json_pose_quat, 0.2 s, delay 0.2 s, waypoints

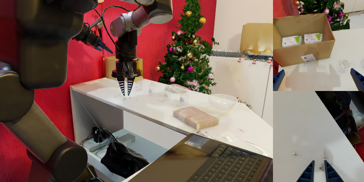R 345 -30 37, 0 -1 -100, -79 61 -1, 15. L 441 214 184, 81 -13 -58, -16 -99 0, 101. Camera -386 -770 383, 70 65 -31, 68 -73 0
{"right": {"position": [0.345, -0.030, 0.037], "rotation": [0.000, -0.439, 0.898, -0.004], "gripper": 0.015}, "left": {"position": [0.441, 0.214, 0.184], "rotation": [0.036, 0.886, -0.069, 0.458], "gripper": 0.101}}

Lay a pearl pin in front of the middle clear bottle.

{"right": {"position": [0.338, -0.024, 0.030], "rotation": [0.000, -0.461, 0.888, -0.003]}}
